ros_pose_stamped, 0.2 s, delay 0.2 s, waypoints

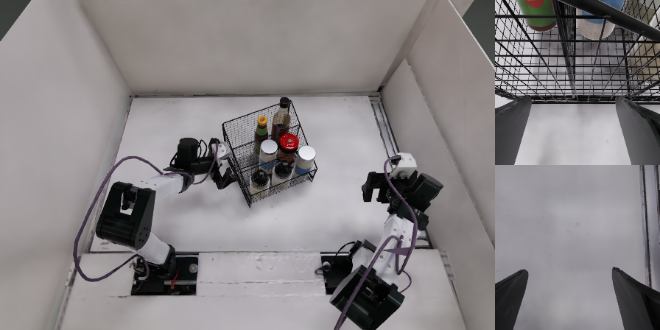R 228 -388 133, 83 2 -56, 2 -100 0, 91. L 330 97 85, 35 -85 -39, -92 -39 1, 92. Camera -147 33 940, 49 0 -87, -1 -100 -1
right_pose: {position: {x: 0.2283, y: -0.3882, z: 0.1331}, orientation: {x: -0.884, y: -0.009, z: -0.467, w: 0.005}}
right_gripper: {position: 0.0914}
left_pose: {position: {x: 0.3303, y: 0.0967, z: 0.0847}, orientation: {x: 0.696, y: -0.458, z: 0.458, w: 0.310}}
left_gripper: {position: 0.0918}

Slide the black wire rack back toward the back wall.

right_pose: {position: {x: 0.2281, y: -0.3884, z: 0.1328}, orientation: {x: -0.884, y: -0.011, z: -0.467, w: 0.008}}
left_pose: {position: {x: 0.3675, y: 0.0250, z: 0.1131}, orientation: {x: 0.623, y: -0.495, z: 0.492, w: 0.353}}
